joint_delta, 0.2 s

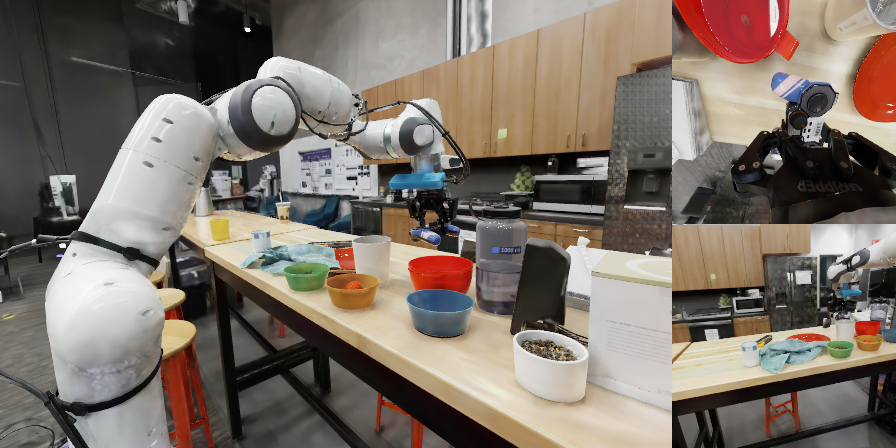R joints -16 28 -4 -75 4 113 -9, 707 -240 117, 15 -3 -99, 20 98 0, 58. Camera -179 -478 294, 84 52 -16, 52 -85 -6

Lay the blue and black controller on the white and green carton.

R500495499494500501499460
